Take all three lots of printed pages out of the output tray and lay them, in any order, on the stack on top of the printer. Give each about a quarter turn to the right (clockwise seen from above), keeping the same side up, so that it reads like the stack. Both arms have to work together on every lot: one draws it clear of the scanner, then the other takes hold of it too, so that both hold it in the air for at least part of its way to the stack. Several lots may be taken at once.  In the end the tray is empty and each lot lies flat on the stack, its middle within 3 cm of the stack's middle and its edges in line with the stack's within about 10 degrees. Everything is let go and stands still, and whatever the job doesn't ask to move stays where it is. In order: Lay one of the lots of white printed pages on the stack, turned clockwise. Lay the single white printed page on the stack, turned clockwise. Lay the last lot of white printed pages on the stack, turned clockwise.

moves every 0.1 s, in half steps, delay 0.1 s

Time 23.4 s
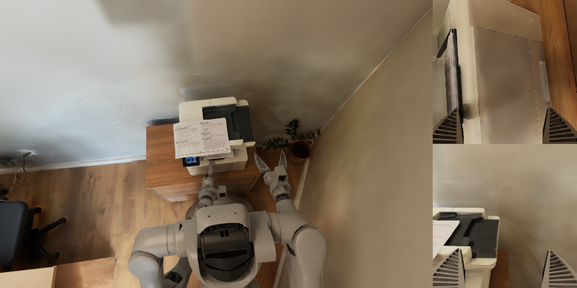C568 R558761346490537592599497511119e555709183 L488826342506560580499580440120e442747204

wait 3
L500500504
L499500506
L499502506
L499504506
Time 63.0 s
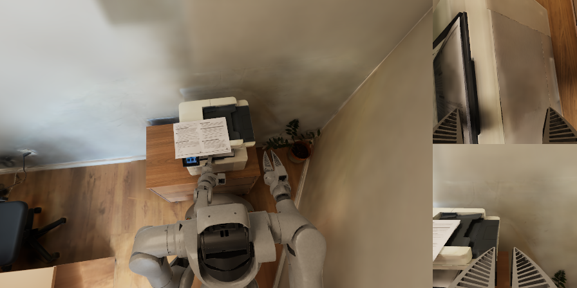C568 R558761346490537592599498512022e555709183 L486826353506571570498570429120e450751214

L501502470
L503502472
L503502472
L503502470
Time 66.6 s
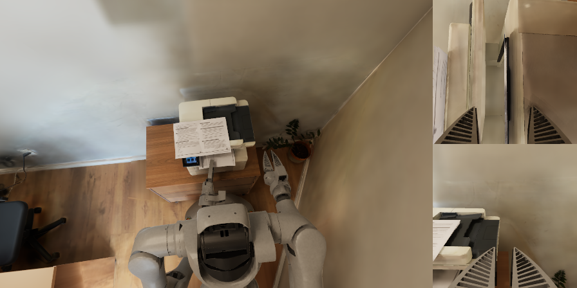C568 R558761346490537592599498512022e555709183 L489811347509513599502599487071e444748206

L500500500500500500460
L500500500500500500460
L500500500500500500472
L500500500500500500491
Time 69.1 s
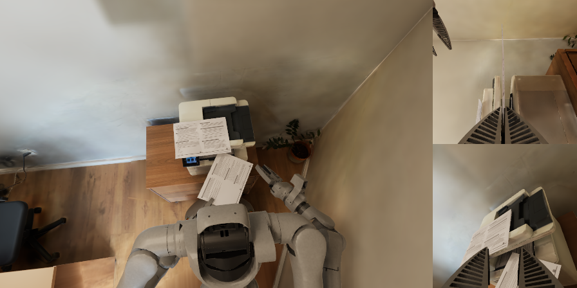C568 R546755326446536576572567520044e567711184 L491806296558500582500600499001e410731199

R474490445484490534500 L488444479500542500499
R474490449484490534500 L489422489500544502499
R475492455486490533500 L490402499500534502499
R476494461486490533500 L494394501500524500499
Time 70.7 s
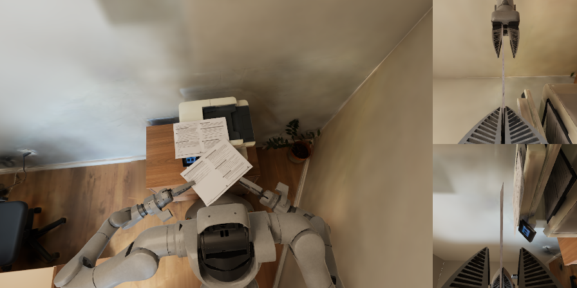C568 R524772314416501554501600501044e583731202 L470770310587500549501600499001e379702223

R485496510
R494496503
hold
hold
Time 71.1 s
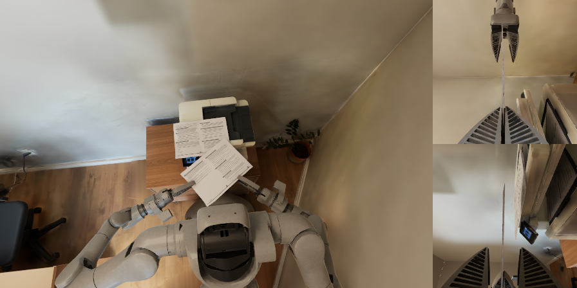C568 R522772316416500555501600501044e581732203 L470771310587500549500600499001e379703222

hold
hold
hold
hold
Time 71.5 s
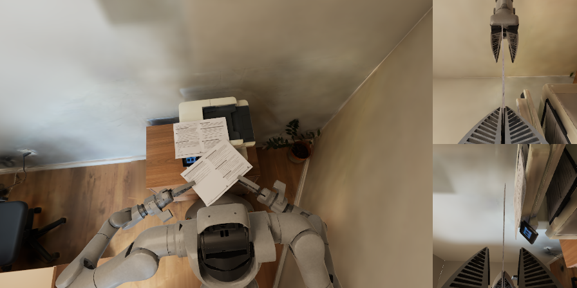C568 R521772316416500555501600501044e581732203 L470771310587500549500600499001e380703221

hold
R496498504500500500460
R493500507500500500460
R495500506500502500474
hold
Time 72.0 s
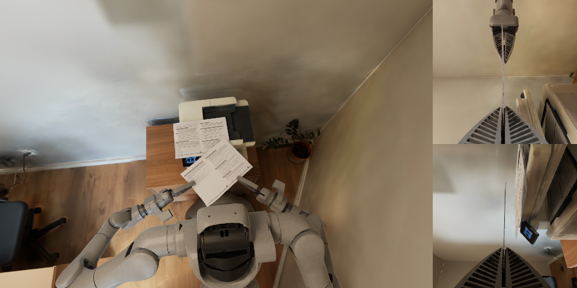C568 R521771316416500554501600501001e581733203 L470771310587500549500600499001e380703221

hold
hold
hold
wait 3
R496500516498500500506 L496498518500502500506
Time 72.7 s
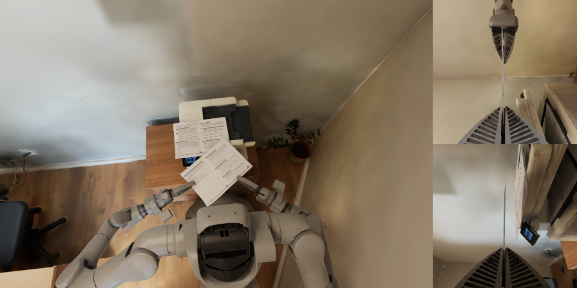C568 R521771317417500555501600501001e580733203 L470771310587500549500600499001e380703222

R492500535 L492498537
R487496563502502500500 L486494571500504500500
R483494581502504500500 L481494595
R480490590502504502500 L476486608504506500500e503544567
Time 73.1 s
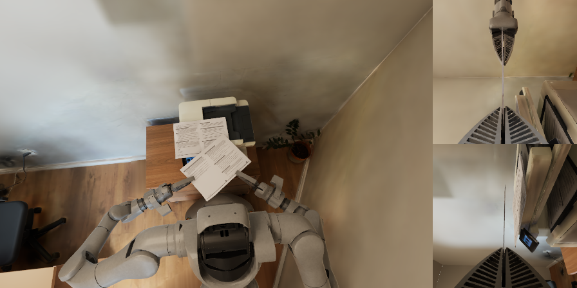C568 R519772325418501557502600500001e579737208 L469772318588501547500600498001e379706228

R480490590502504502500 L475484612504506500500e506548569
R480490590502504500500 L475484614
R480488590502504500500e493536560 L475482614504504500500
R484490575e496528550 L479484594
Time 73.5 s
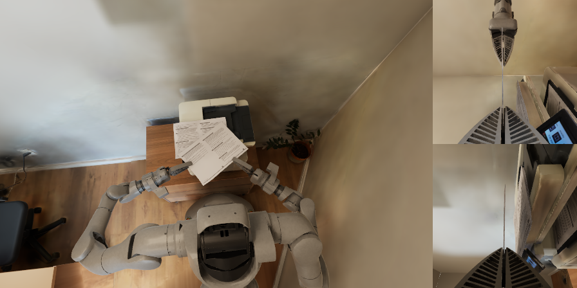C568 R515771343420501559502600500001e576745218 L465771337590501544500600497001e380714241

R490490557502502500500 L486482575
R494494532 L491488541
R499496512 L494490519
L497496506
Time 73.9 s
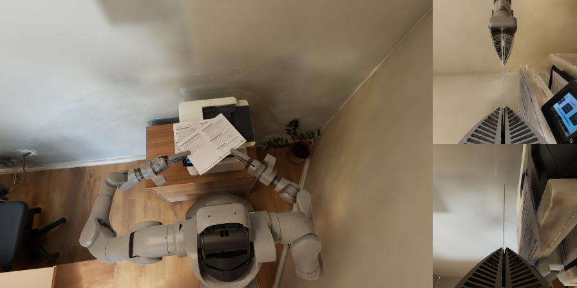C568 R513770352420501560502600501001e575749225 L462770348590501543499600499001e382717251

L498498504
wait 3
R502500502500500500490 L494498497500498498540
L489498495500498500540
R492498501500508500499 L466496476500488500527
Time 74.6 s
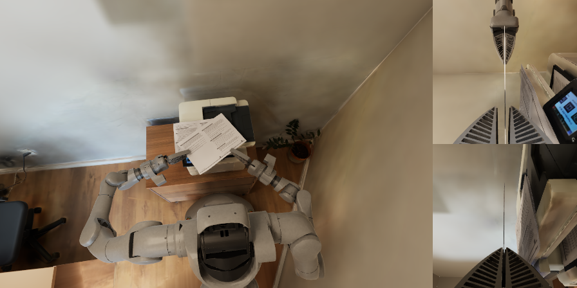C568 R513770352420501560502600500001e575749225 L462769348590500543500600499016e382717251

R482498500500514500499 L450490460500482500507
R480500498500514502499 L454508443496482502500
R476500501500520500499 L454508441496482502500
R470500503498524500499 L451506438496480500500e500472411
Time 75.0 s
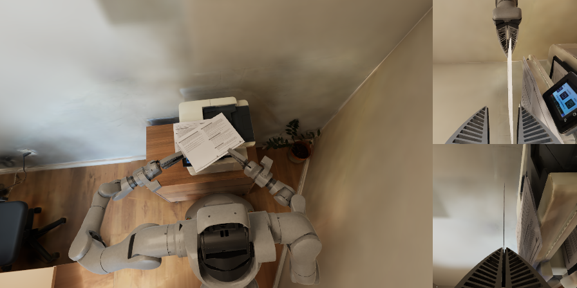C568 R510770352424501565501600500001e569748221 L453766344585499552500600501042e379711241

R472498503498526500499 L455508439494482499500e508482412
R465502504496530500499 L466514444494484499500
R459502505496534500499 L473512455496488500500
R479500506496524500499 L485510470496494500500
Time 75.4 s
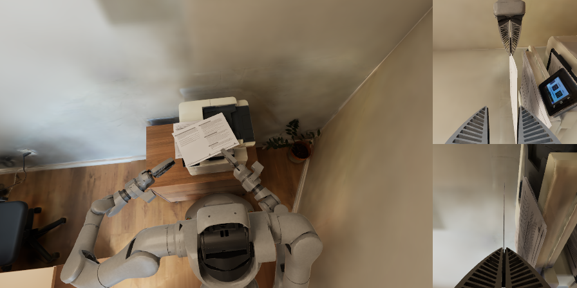C568 R500771352438503578503600499001e552741209 L442765335577499564500600501042e380706225

R487500507494520499499e469464468 L498508486e509510475
R479504506492520497499e479466469 L503502494e510516481
R483506504492520497499 L504500498
R498504502496512498499e500484484 Le502502496
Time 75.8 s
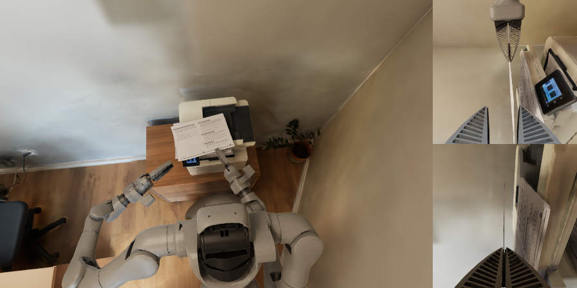C568 R494771353449507586503600494001e543733202 L440765332575500566501600499042e381707220

R498504502496508500499e509492489 L504502498
R494506501494508497499
R492506503492508497499
R500502504496506500499e515498494 Le503504494
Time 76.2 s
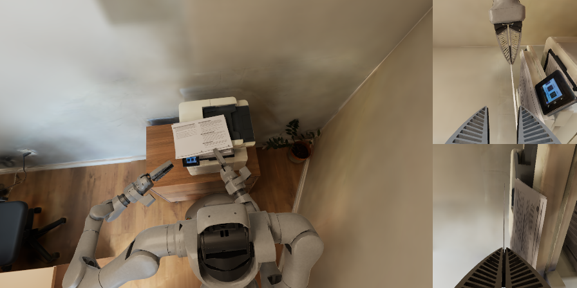C568 R492772354454511588504599490001e542730200 L441766332576500566500600499042e381707220

R500500502496506500499e523502495
R498506502496506498499
R498502502496506498499
R498504502494506499499
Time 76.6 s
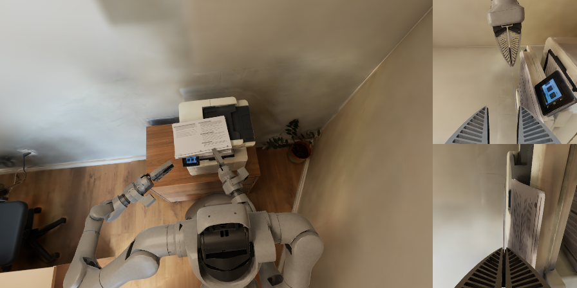C568 R491773354458514590504599487001e543730199 L441766332576500565500600499042e382708219

Re520506498 Le505506492
R500500502496504500499e522508498
R500500504
R500498504
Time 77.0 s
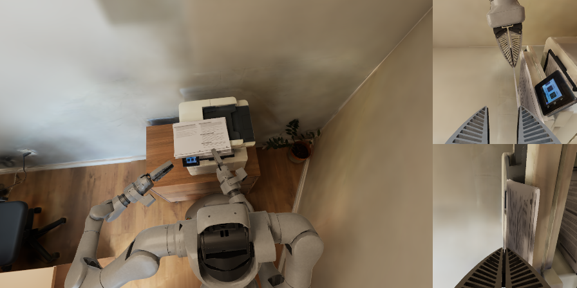C568 R490774354460517590504598483001e544730198 L441766332576500565500600499042e382708219

R504498502
hold
hold
hold
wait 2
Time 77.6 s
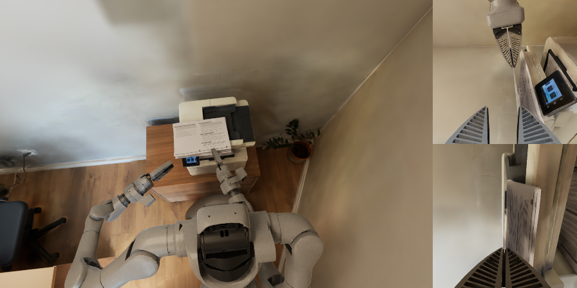C568 R490774354460517590504598483001e544730199 L441766332576500565500600499042e382708219

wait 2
R498504504493500491523
R498504504493500491523e508504501 Le500500496
R501502506489500487517
R502516504479500486500
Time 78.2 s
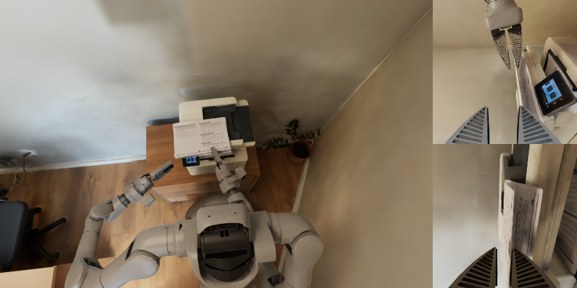C568 R490775354461523589509597479021e545730199 L441766332576500565500600499042e382708219

R500506504487500492500e507510507 Le500500498
R496508504487500494500
R500518502483500492500
R500512502483500492500
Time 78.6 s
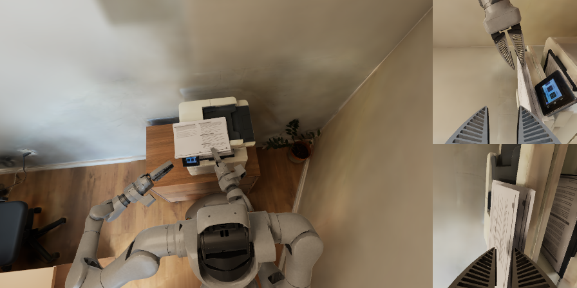C568 R490778354464537586516593467022e545731199 L441766332576500565500600499042e382709218

R501504492490500497500
R506498483e517494490
R512502465e531482475
R517504454
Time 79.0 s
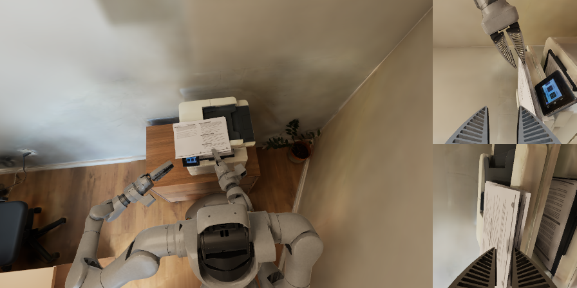C568 R491779353465542584518591462022e545730199 L441766332576500565500600499042e382709218

R518498448
R518492448
R512494463
R510484467
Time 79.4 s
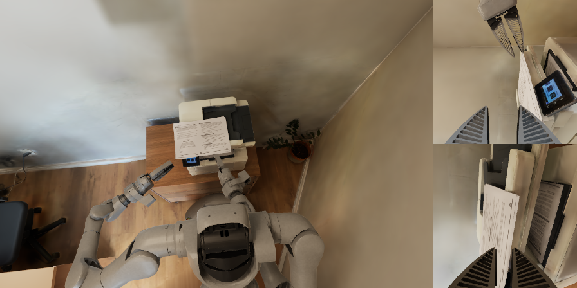C568 R495778345465542584518591462022e550724193 L441766332576500565500600499042e382709218

R512470465
R512468469
R509472477
R505486489
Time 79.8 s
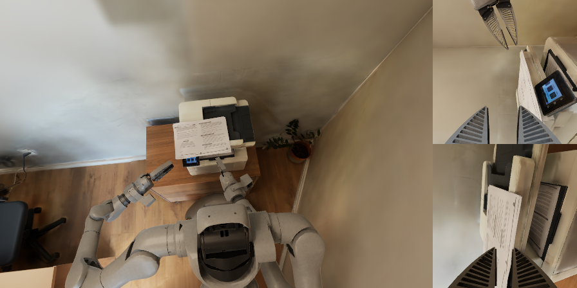C568 R497771339465542584518591462022e554717188 L441766332576500565500600499042e382709218

R503498494
R500504496
R500504498
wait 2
R508500503502500496500e502500500
R531492514508500487500e500498500
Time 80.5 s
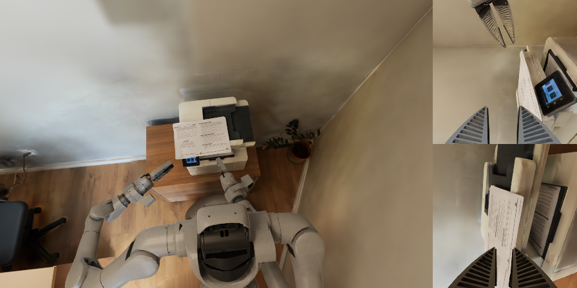C568 R497770338465542584518591462022e555716186 L441766332576500565500600499042e382709218

R561482527517500474500e500496498
R582470537524500462500e498494498
R596464539529498453500e496492496
R603460534531494443500e496490496
